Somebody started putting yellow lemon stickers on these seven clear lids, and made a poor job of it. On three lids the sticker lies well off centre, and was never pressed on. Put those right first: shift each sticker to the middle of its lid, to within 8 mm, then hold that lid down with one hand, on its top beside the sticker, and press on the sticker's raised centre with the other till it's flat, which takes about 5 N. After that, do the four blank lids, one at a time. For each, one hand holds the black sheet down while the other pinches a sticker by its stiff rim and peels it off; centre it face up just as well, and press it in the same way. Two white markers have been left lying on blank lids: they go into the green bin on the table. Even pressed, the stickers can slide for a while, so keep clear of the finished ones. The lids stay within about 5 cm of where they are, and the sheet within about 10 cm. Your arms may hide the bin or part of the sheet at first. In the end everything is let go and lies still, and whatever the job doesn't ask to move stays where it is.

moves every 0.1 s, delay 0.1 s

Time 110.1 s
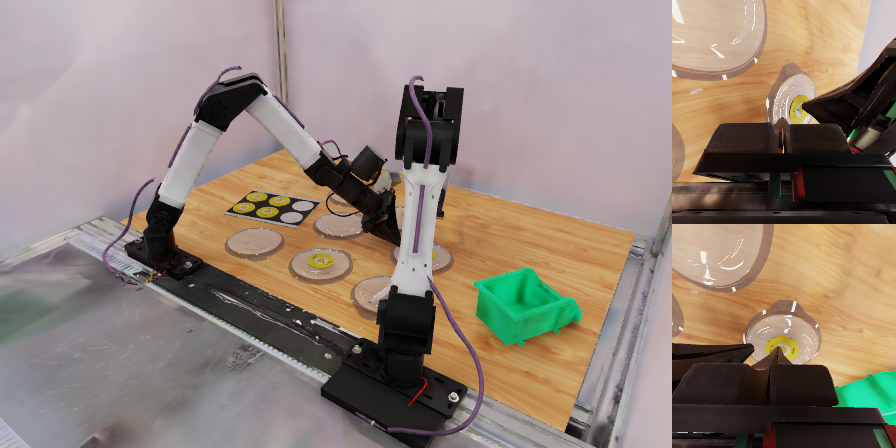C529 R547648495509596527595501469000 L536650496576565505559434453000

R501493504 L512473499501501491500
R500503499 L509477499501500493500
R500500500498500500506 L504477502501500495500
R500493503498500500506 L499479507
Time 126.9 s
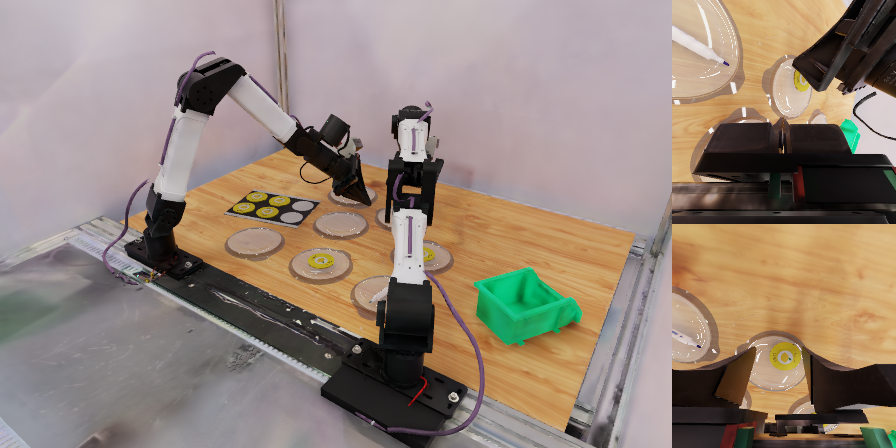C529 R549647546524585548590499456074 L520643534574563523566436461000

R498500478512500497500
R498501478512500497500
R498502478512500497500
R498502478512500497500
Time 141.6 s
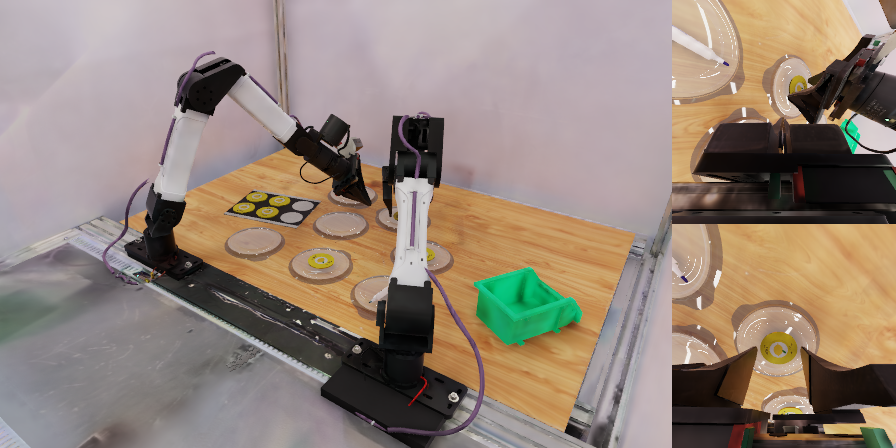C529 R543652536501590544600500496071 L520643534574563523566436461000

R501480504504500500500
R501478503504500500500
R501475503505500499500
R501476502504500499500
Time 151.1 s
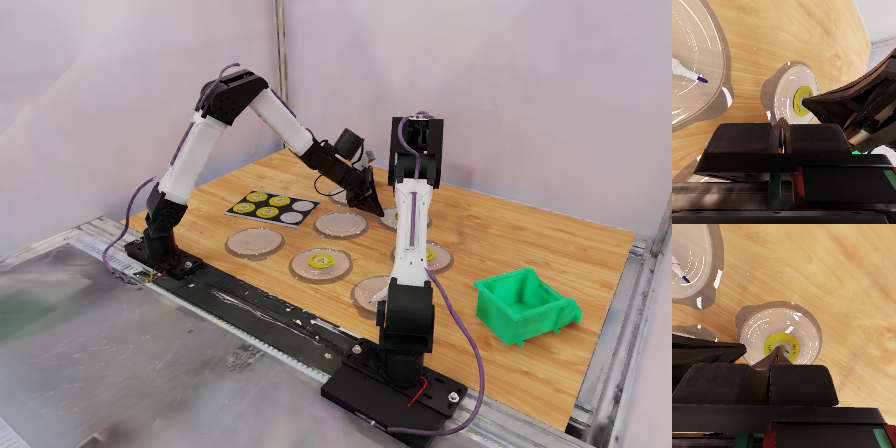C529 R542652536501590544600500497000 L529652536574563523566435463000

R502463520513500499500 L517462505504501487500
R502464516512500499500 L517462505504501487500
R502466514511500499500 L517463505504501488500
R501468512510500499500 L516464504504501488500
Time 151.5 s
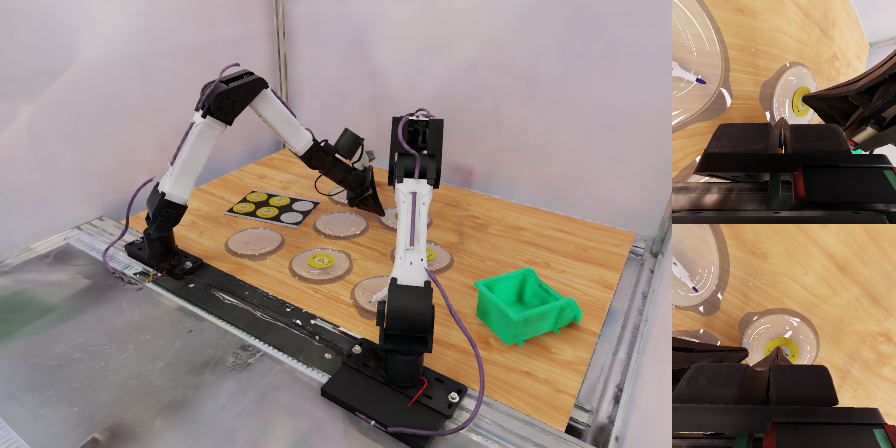C529 R543651539502588547600500497000 L529651536575562523566435463000

R501469511509499499500 L515465504504501489500
R501470509508499499500 L515465504504501489500
R500474507507499499500 L515465504504501489500
R500482505505500500500 L514466504504501490500
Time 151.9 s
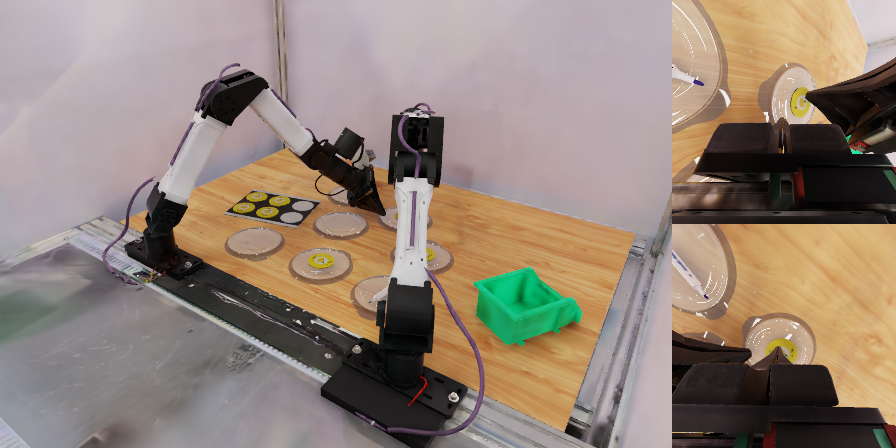C529 R543646541502586552600499497000 L530650536576561523565434462000

R500494502 L511470504503501491500
R497501501500498501506 L501472503502501495514
R494503501499497501506 L492478502501502500506
R487502506502494502509 L475488504501503508512
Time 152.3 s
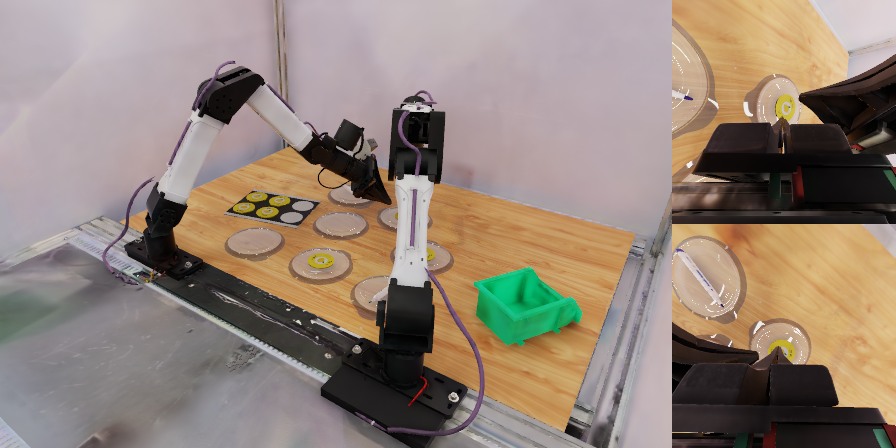C529 R543640543502582557600499497001 L533642537581553525559430459005

R481500512504492502508 L459499506501504515500
R479500516506490502506 L449509507501505520507
R476500519508489503509 L440517510500505523513
R472502521509488503508 L435525508500505525512
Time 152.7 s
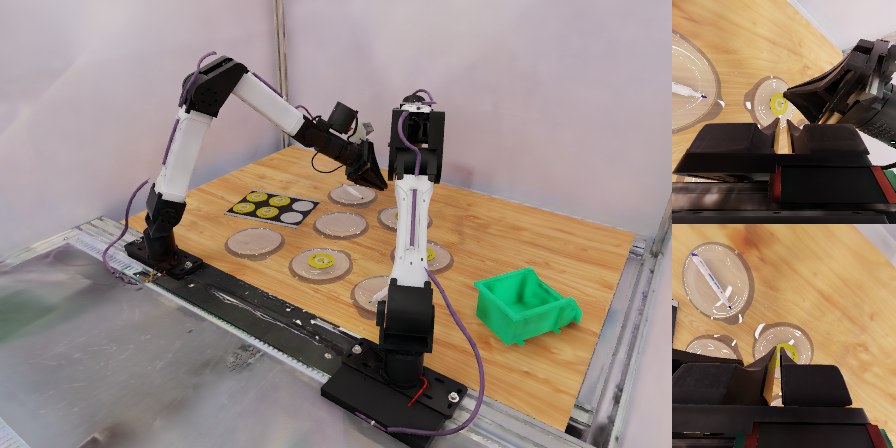C529 R541639545497580560600501503009 L528633539580555525560433456013

R470504522509487503506 L432530504499506527509
R476508516507490502500 L443532499498506524500
R476512515506490502508 L442533497498507525513
R476516515506490503508 L439533497497507525513
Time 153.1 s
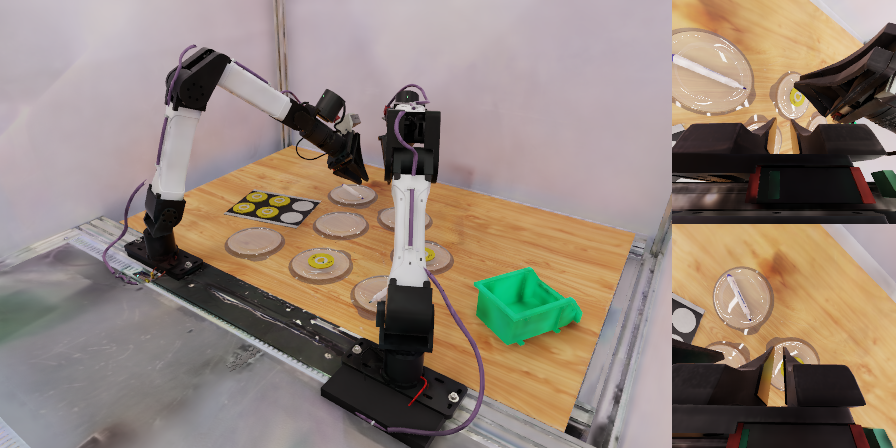C529 R534636551489573567599502513017 L515631543572565526568444452025

R474514517506488503506 L433531499497507527509
R477516515505490503500 L442526499497506523500
R475519515504489503508 L441525498497506523512
R474522517505489503508 L440524497498506524512
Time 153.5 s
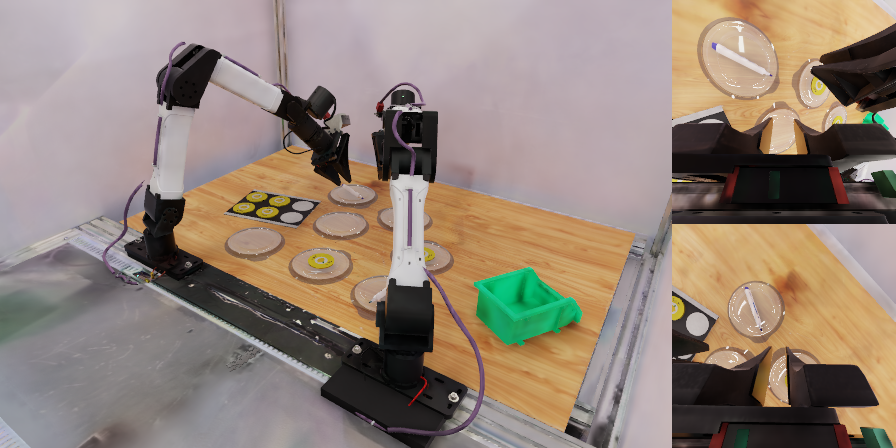C529 R529634555482567572598503522024 L503633545562574524573455449037

R472524519505488503506 L434522500498506525509
R476524516504490502500 L442520501498505522500
R475522517505489503508 L440519501498505523512
R474519518506489503508 L439519500498505524512
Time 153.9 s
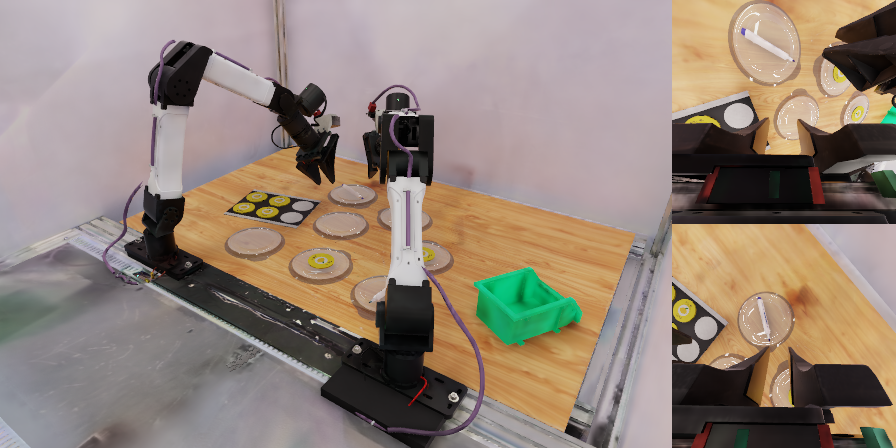C529 R523635559474562574595503530032 L491634547553582523576466445049

R472518521507488503506 L434518501499506525509
R476520517505490502500 L443514501499505521500
R475523515505490502507 L445513501499505521512
R477525512504490502507 L448514498497505521512
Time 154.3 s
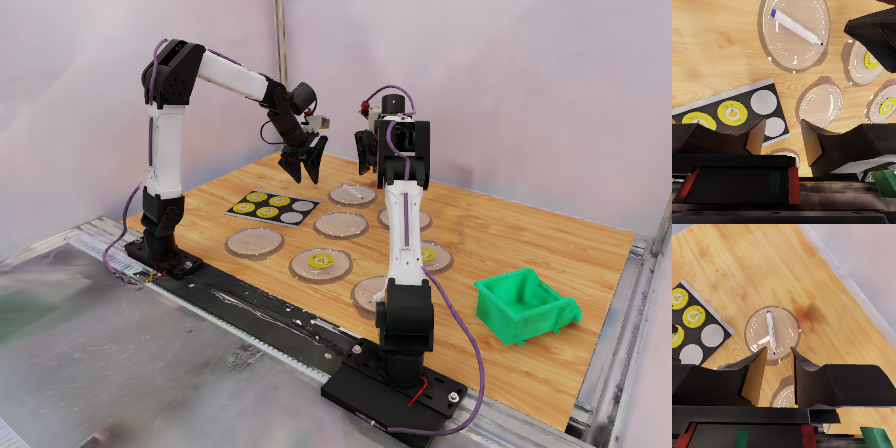C529 R518634564466555577592502539039 L479634549542588524578478442060

R479525513504491503506 L448515497497505521509
R480525513504492502500 L451514498496504519500
R482524511503493502500 L456511498497503517500
R484523508502493502500 L462510496496503515500
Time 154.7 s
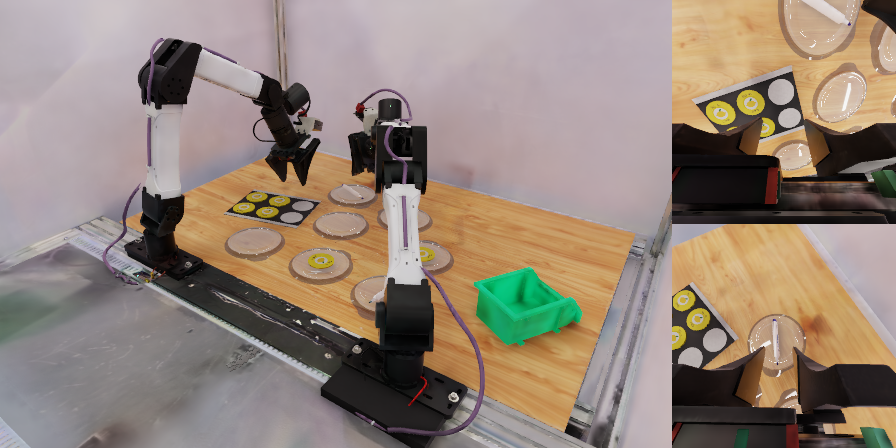C529 R514636568461550577589501545046 L470635551533591524578488439070

R485523507501494501500 L466510495496503514505
R488526505500495501500 L469510495496503513505
R489529504499496501500 L470510495496502512500
R489532503498496501500 L470509496496502511500
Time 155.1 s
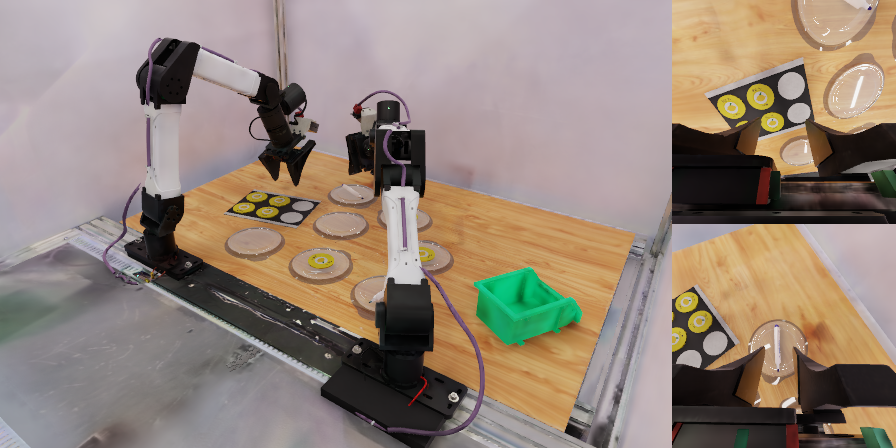C529 R512636570457547577588500548046 L466636551528593524578493437074

R489533503498497501500 L470508495496501511500
R489532503498497501500 L471509495496501511500
R490529502498497501500 L474510493495501511500
R491526501498497501500 L477511492494501510500
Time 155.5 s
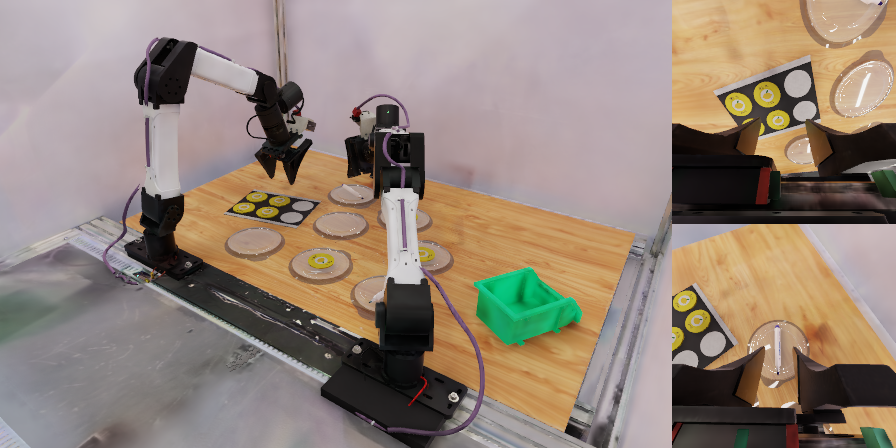C529 R511638570456546577587500549046 L463635553526593526577496437074

R492525500498498501500 L479512491494501509500
R493525500497498500500 L480511492494501508500
R493526500497498500500 L480511492494500508500
R493526498496498500500 L481511492494500508500
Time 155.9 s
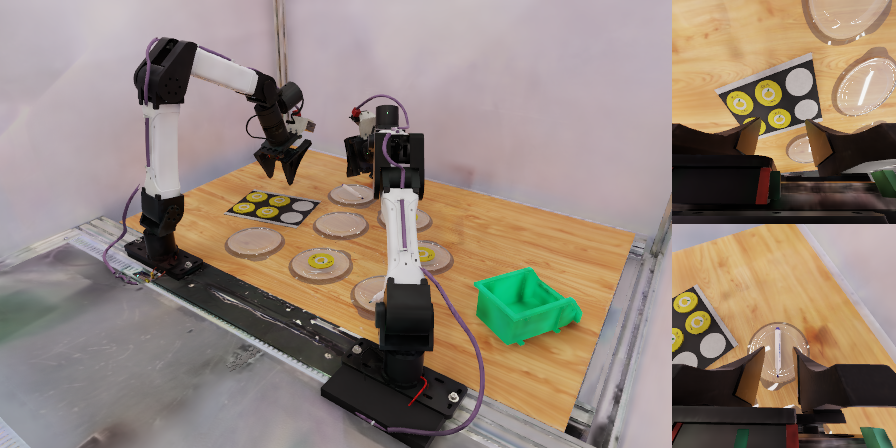C529 R511638571455545577587500550046 L462635552525594525577497436074

R495520498497499500500 L482511492495500508500
R497506499 L487510493496501506500
R500496500 L492509494496501504500
R501494501 L495508495497500503500
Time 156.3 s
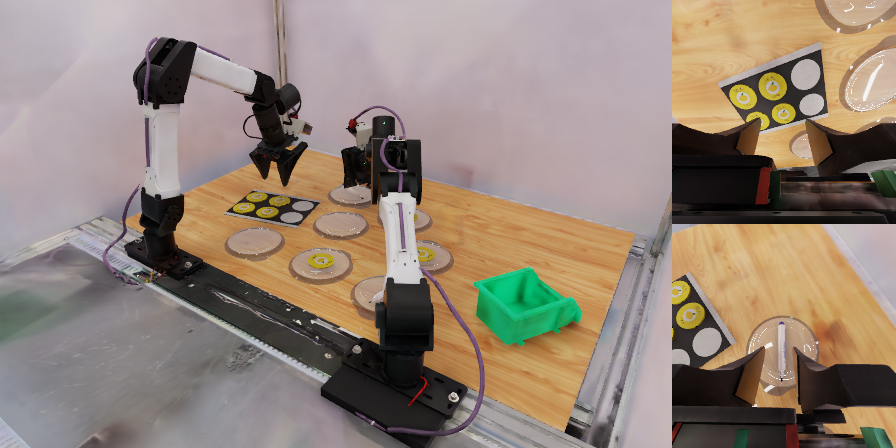C529 R509646570454548575586502551046 L459635552520595523577499436074

R502495500 L497507497498500502500
R502495500 L499507497
R502495500 L500505498
R502495500 L500504499
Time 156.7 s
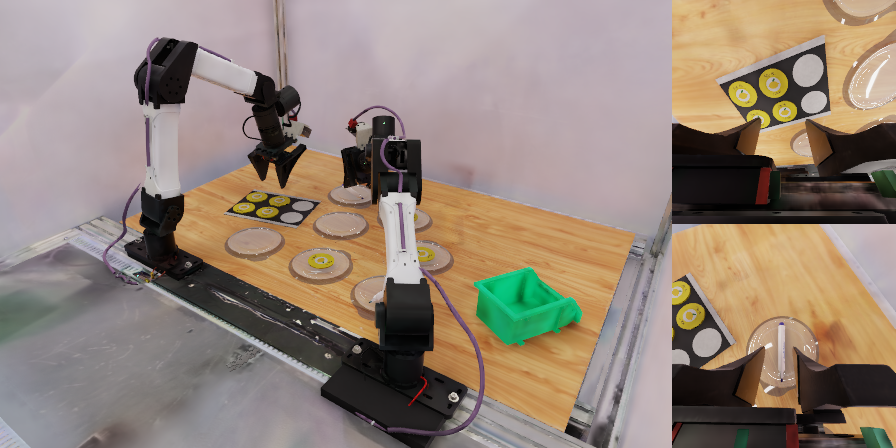C529 R509646570454548575586502551046 L457637551518596521577500436074

R502496500 L502501500
R501496500 L502500501
R501495500 L502499501
R501495500 L502499502
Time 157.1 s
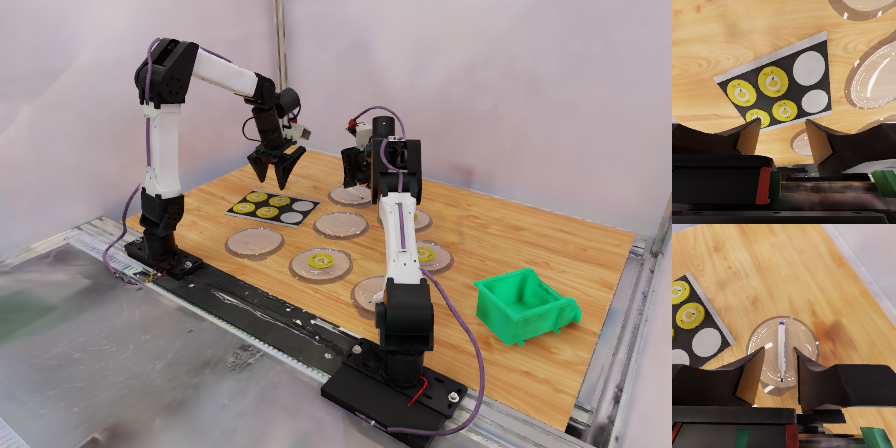C529 R509646570454548575586502551046 L457637550518596520577500436074

R501494501 L502499502
R501494501 L502499502
R501493501 L501499501
R501493501
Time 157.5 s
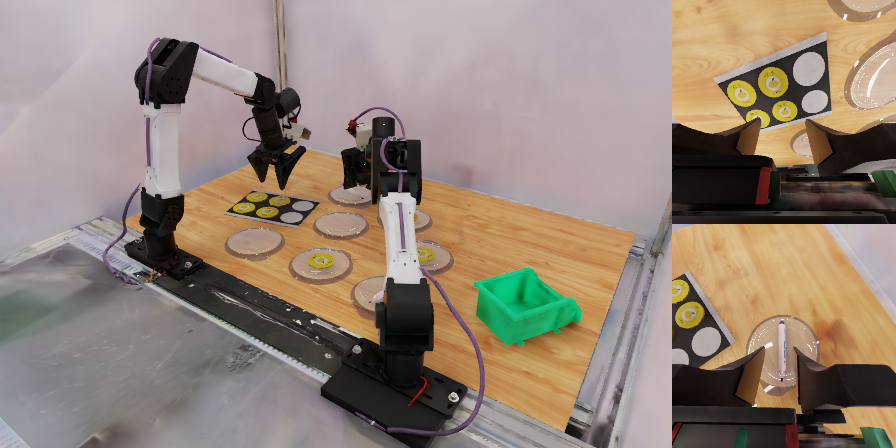C529 R509647570454548575586502551046 L457637550518596521577500436074

R501493501
R500494501
R500496501
R500498500
